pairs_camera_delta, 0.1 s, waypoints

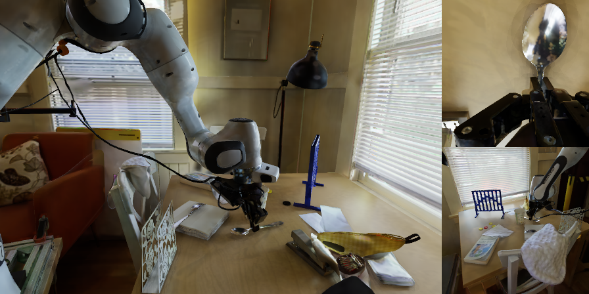R 106 250 778, 15 94 31, -43 -22 88, 7. Camera 440, 2 -97 -23

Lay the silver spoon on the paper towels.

position x=-50 y=-23 z=-36 rotation rx=-0.2 ry=-8.1 rz=-1.6 grip=-7
